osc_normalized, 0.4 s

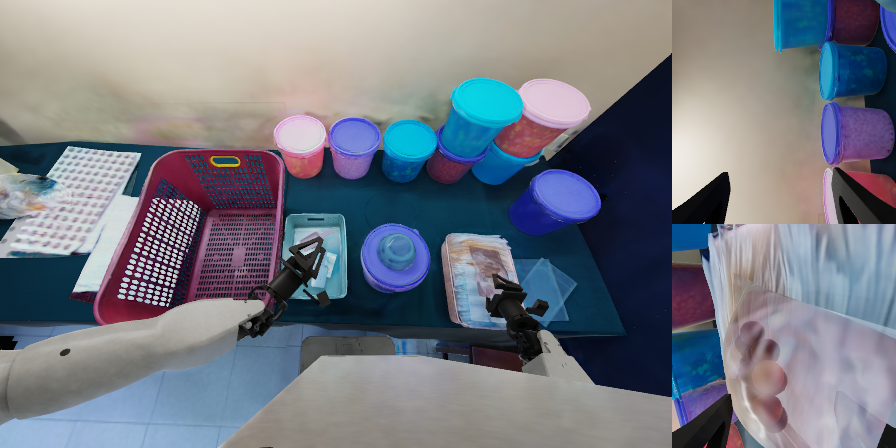R 325 -445 120, 82 -7 -57, -56 5 -82, 62. L 368 100 349, 76 -64 -1, -1 0 -100, 60. Base. Head 0 63. Camera 160 59 894, 44 0 -90, 0 -100 0

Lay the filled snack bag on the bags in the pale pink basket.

[-0.225, 0.035, -0.002, 0.010, 0.193, 0.004, -0.56, 0.000, 0.000, 0.000, 0.000, 0.000, 0.000, -0.33, 0.000, 0.000, 0.000, 0.000, 0.000]
